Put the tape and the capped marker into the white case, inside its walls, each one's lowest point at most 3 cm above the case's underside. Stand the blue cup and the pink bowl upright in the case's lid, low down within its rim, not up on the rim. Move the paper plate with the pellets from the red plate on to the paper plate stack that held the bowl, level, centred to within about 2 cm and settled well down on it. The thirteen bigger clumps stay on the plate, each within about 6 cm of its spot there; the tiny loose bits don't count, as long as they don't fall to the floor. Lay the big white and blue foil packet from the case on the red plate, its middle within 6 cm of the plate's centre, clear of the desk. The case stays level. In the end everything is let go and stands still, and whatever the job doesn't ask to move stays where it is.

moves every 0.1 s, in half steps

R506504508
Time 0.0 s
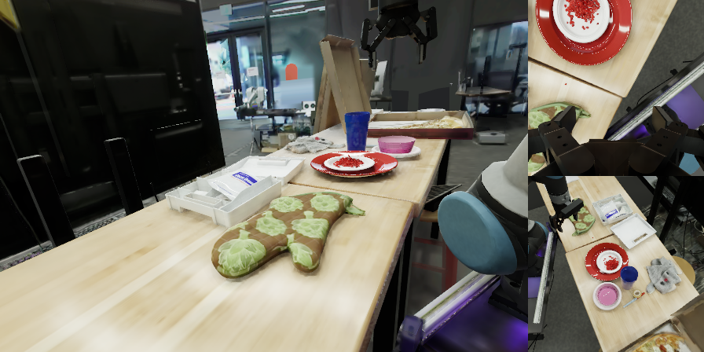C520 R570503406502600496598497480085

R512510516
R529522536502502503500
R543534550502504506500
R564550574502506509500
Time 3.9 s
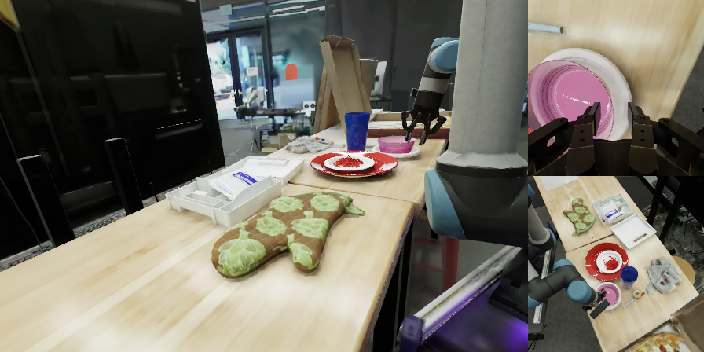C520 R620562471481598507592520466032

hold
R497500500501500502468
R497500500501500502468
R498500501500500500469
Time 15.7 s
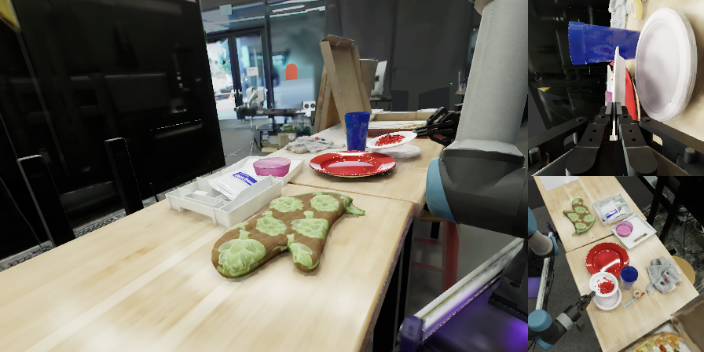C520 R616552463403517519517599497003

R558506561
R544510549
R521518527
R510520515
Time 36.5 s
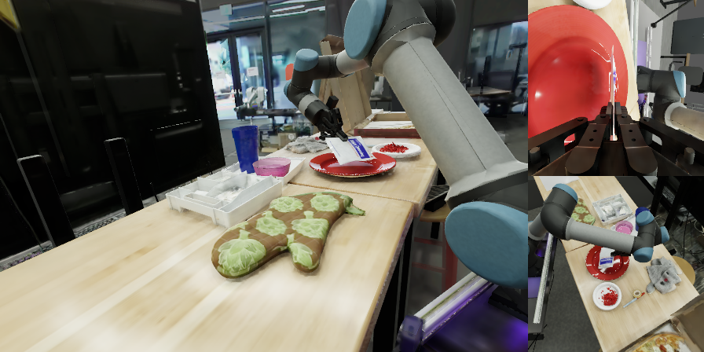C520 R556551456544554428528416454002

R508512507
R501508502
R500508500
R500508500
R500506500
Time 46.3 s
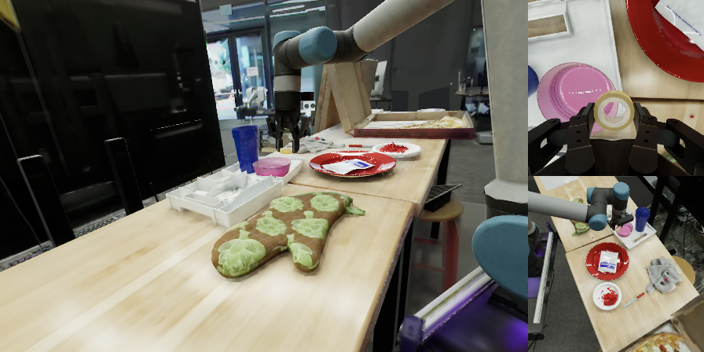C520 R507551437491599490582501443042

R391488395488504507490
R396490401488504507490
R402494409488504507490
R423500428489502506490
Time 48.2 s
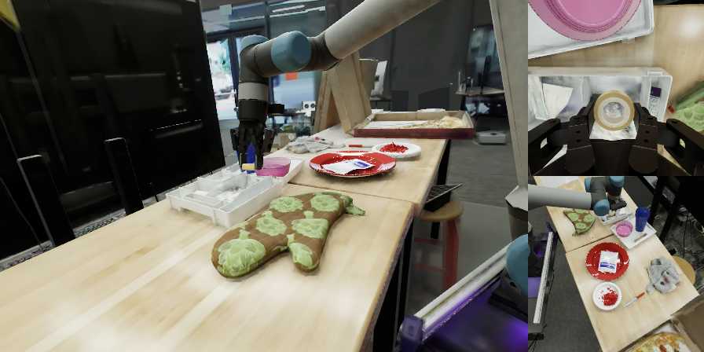C520 R483554414486597480580500441042

R506536501
R503540500
R501540502
R501534502
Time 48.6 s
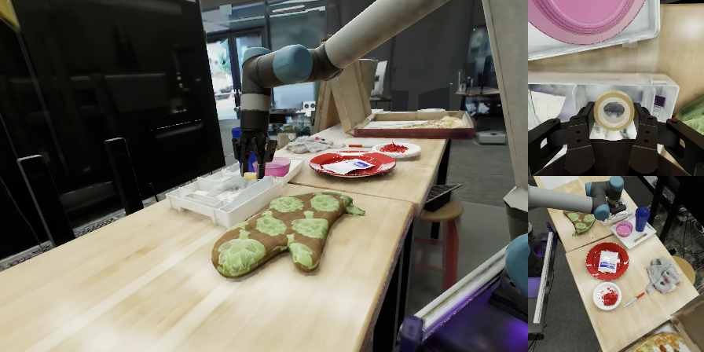C520 R483559413485597479581500441042

R501520502
R501510502
R501502502500500500514
R501502502500500500507
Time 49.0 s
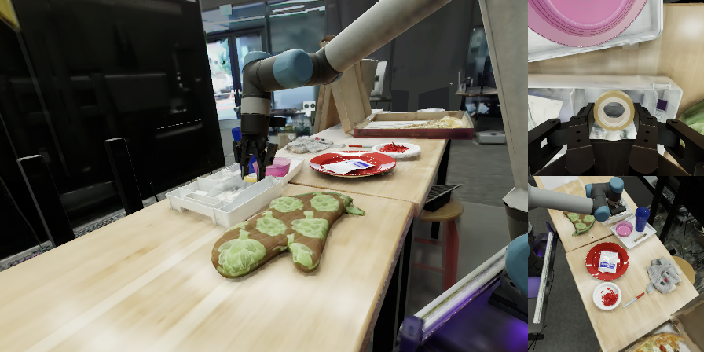C520 R483562413485597479581500442044

R501502502500500500507
hold
hold
hold
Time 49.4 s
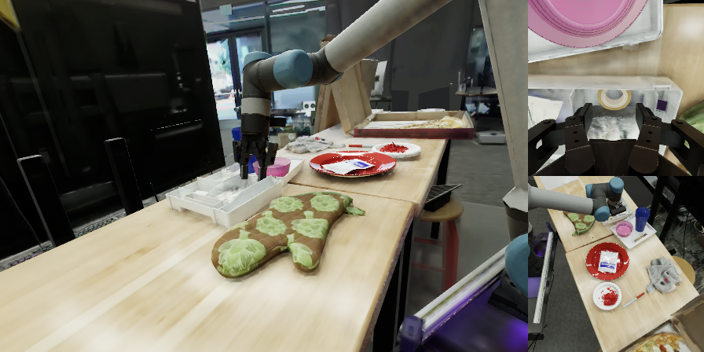C520 R483562414485597479581500442049

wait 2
R500488500
R500478500
R501452502
R502434503
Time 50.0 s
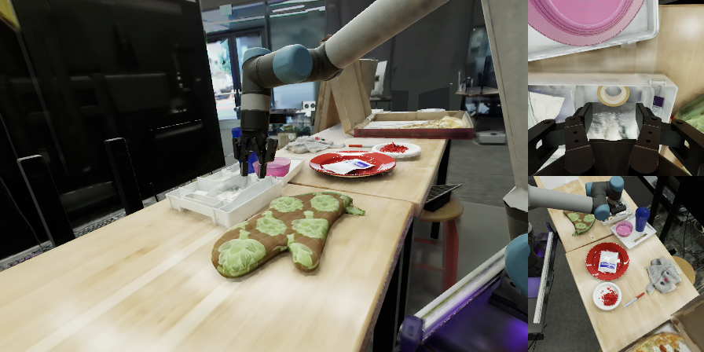C520 R483558414486597479581499441049

R518436516
R532454528
R563476550
R581484563
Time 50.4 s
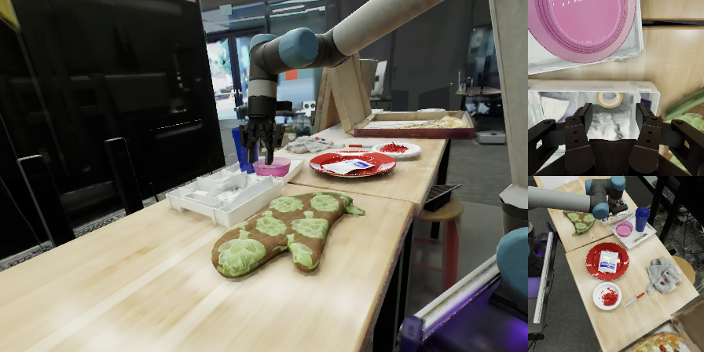C520 R491552419486597479581499442049

R606490579504496502500
R613490584504490502500
R620492586508476504500
R618494585511464504500
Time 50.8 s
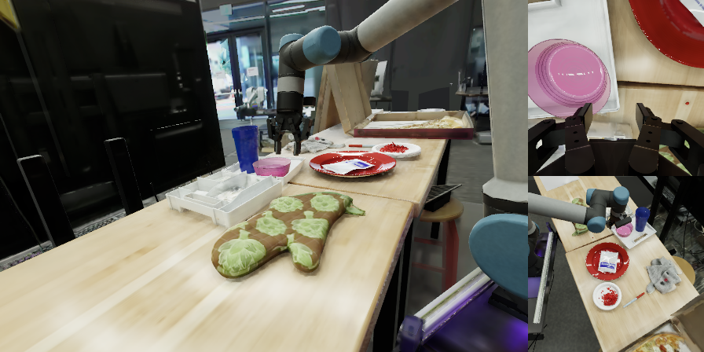C520 R511552435486597480586502449049

R620494586514450504500
R620492586515446503500
R618492588517442505500
R618494588515442506500
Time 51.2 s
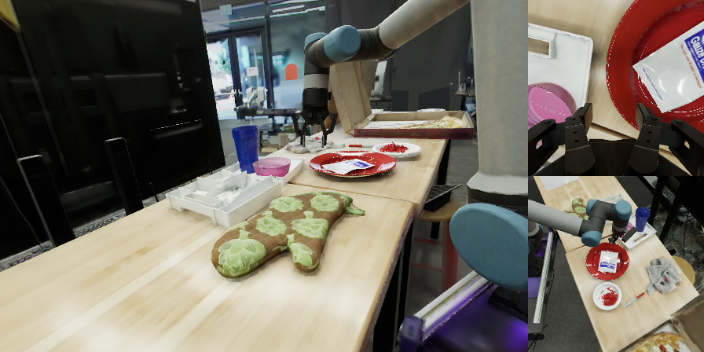C520 R530552448489598484597507477049

R618494588514440504500
R618494588512442503500
R618496588514442502479
R616496589513442500479
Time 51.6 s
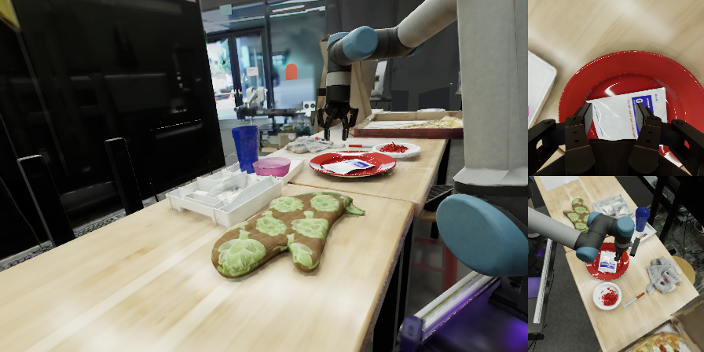C520 R554552466492599489598510519041

R618496590513440500479
R619494592512440498494
R619496592512440498500
R619496592512440498500
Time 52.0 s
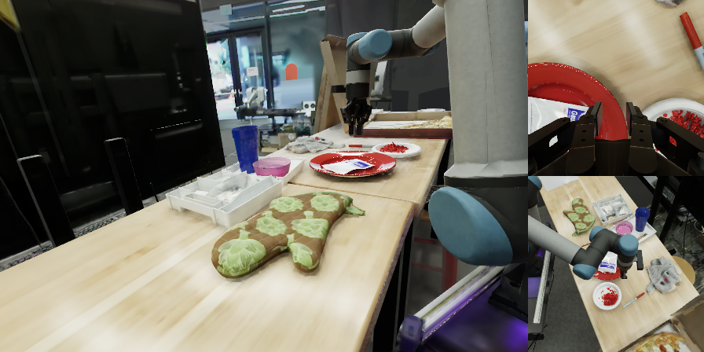C520 R573552480496600493586508550028

R618496590510440500500
R618496590509442498500
R607500584508446497500
R598506575509452495500
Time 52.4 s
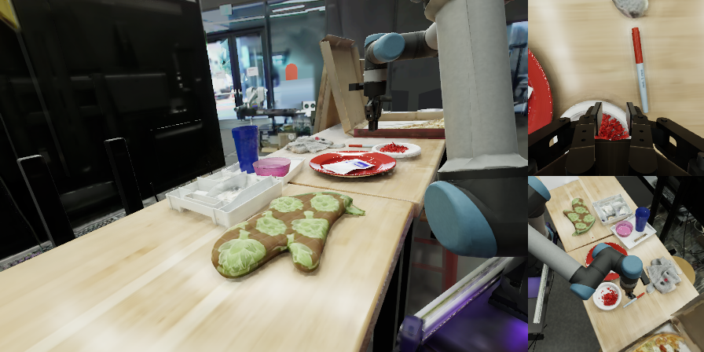C520 R596552497499600497559503581028

R568528553506466498500
R547548537506478498500
R519548518502490499500
R509538508
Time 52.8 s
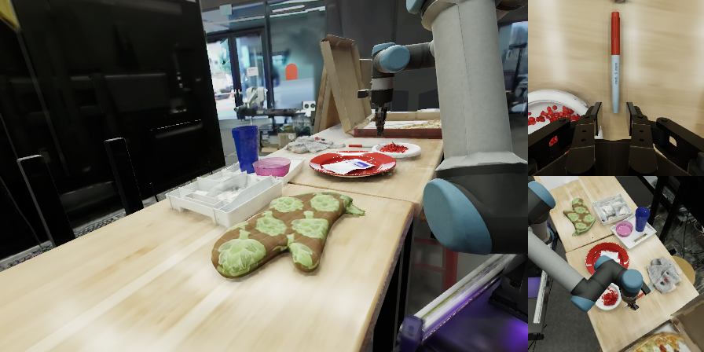C520 R603559503500600500548500588028

R501518502
R501508502
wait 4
R501508502
R498518501
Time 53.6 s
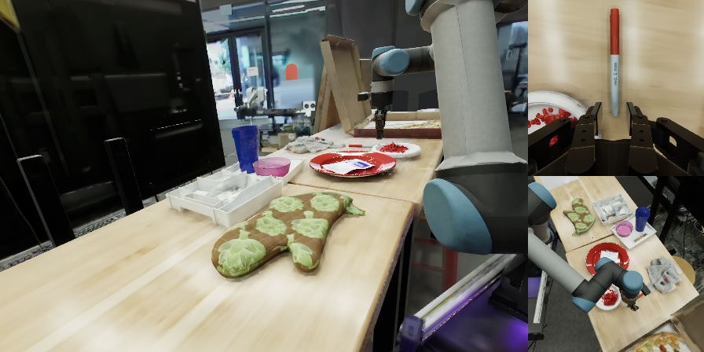C520 R604562503500600500547500588028

R498534501
R500544500
R499540498
R499530498
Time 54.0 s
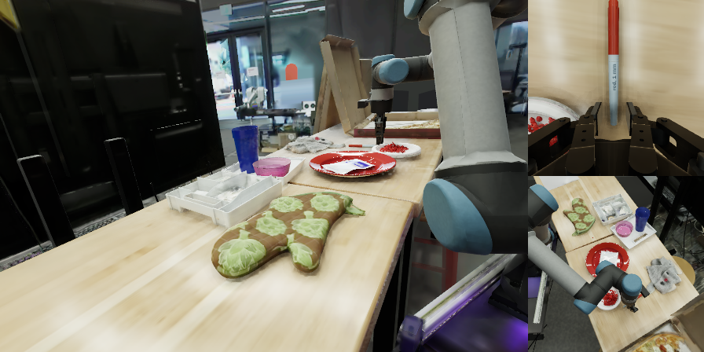C520 R604569503500600500548500588028

R499516498
R499510498
hold
hold
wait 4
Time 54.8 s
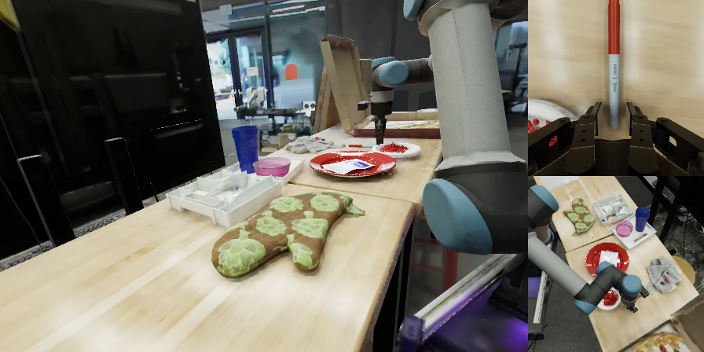C520 R604570503500600500548500588028

R498500501500500500472
R498498501500500500472
R500498500500500500472
R500498500500500500487
